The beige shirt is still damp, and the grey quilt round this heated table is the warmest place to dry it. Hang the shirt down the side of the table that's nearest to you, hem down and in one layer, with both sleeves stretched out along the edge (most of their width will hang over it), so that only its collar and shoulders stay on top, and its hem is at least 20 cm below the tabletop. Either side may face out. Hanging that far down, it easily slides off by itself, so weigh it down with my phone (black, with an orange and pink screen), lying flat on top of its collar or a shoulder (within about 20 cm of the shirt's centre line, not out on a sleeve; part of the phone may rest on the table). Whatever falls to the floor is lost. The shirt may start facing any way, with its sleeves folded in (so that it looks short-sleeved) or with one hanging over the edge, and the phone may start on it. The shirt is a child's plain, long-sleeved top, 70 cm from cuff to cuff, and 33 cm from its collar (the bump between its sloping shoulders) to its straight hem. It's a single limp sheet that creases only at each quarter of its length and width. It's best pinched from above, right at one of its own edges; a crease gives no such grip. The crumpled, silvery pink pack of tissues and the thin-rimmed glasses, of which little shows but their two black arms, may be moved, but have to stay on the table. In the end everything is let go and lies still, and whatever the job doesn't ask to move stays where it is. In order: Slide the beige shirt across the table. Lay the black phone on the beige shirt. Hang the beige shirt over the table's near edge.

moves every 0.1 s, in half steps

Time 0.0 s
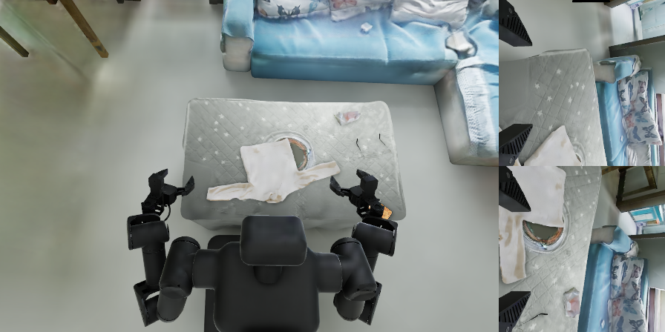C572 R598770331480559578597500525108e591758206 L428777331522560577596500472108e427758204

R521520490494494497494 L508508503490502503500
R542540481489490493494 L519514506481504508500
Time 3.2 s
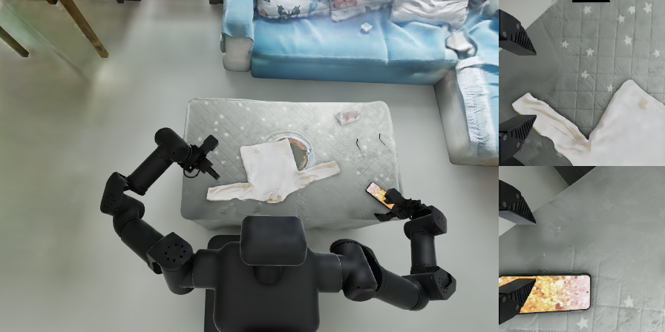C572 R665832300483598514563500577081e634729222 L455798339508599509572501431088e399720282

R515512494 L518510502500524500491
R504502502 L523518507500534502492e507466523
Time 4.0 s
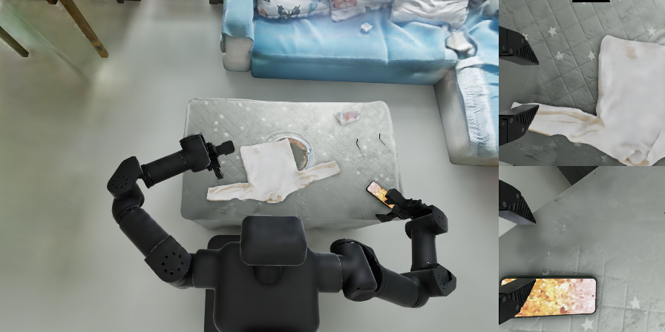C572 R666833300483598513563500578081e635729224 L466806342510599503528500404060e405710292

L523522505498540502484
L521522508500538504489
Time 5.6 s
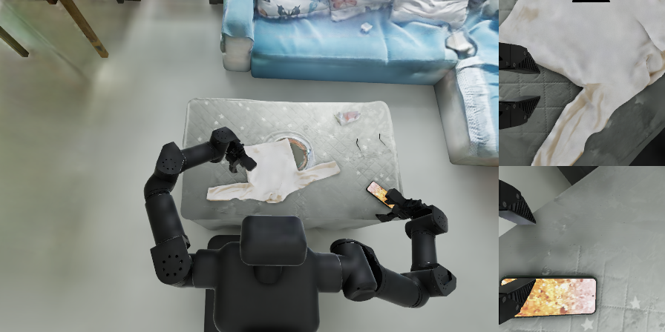C572 R666833300483598513563500578081e635729224 L488822350505600496424501436035e433713306

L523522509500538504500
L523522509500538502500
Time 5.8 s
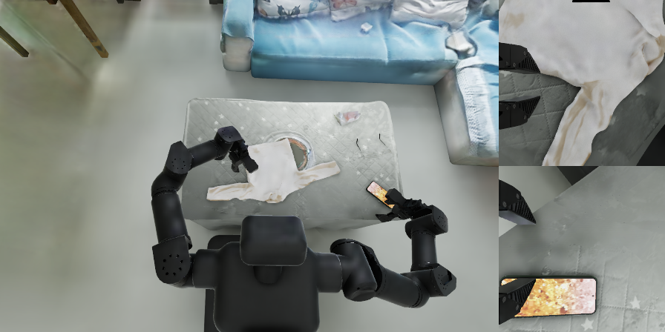C572 R666833300483598513563500578081e635729224 L491824350503600496415501448035e438715307

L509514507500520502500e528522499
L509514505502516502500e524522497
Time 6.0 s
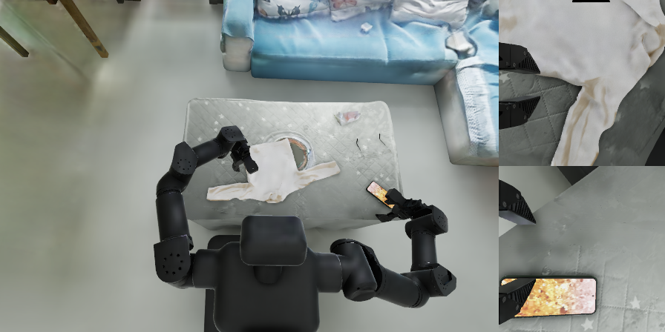C572 R666833300483598513563500578081e635729224 L491826351502600496411500454035e442717307

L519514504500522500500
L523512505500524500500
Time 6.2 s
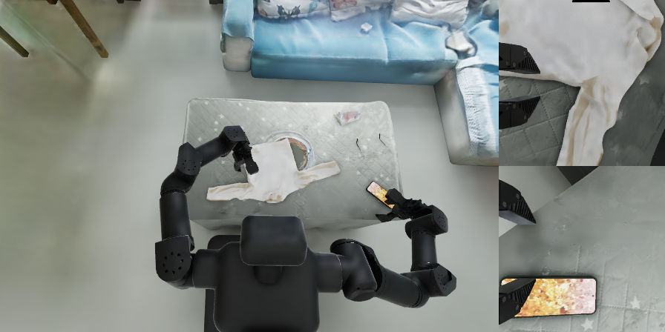C572 R666833300483598513563500578081e635729224 L494827351502600496407500462035e446718307

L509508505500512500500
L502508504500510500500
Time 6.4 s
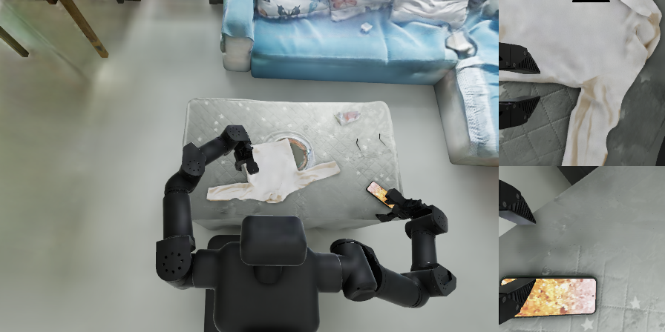C572 R666833300483598513563500578081e635729224 L495828352502600496406500466035e449719307

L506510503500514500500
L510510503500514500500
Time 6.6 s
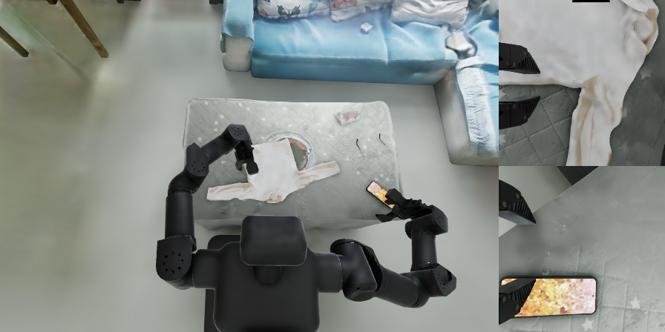C572 R666833300483598513563500578081e635729224 L496828352502600496404501471035e452720307

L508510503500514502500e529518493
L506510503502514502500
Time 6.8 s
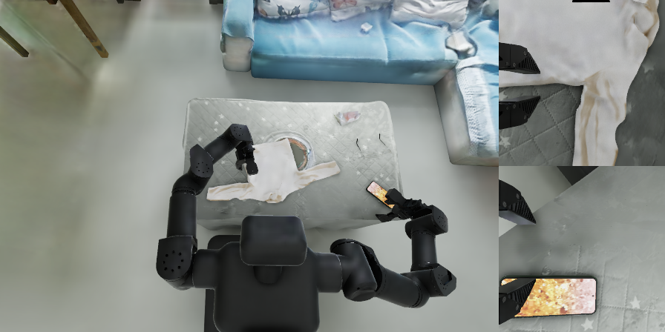C572 R666833300483598513563500578081e635729224 L496830353500600497403499477035e456722307

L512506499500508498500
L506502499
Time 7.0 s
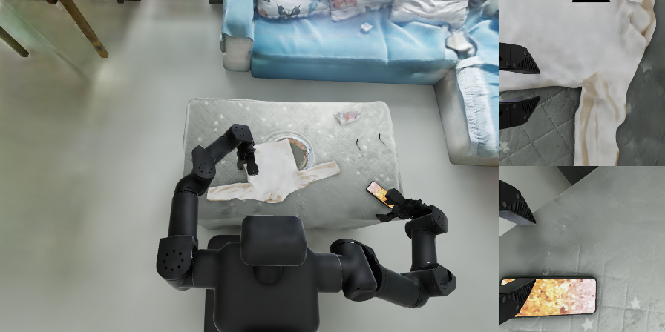C572 R666833300483598513563500578081e635729224 L497830353501600497402500479035e458723306

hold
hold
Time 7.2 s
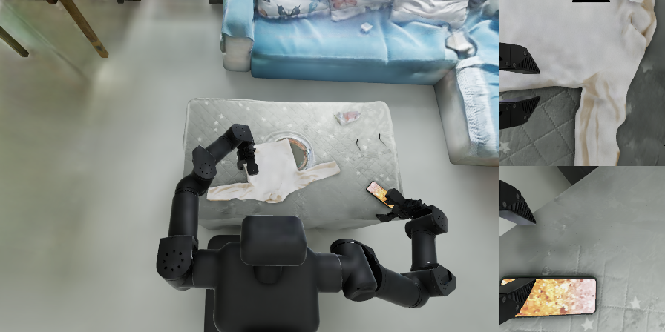C572 R666833300483598513563500578081e635729224 L497830353501600497402500479035e458723306

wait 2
R515500526495502494500
R527502547493504491500
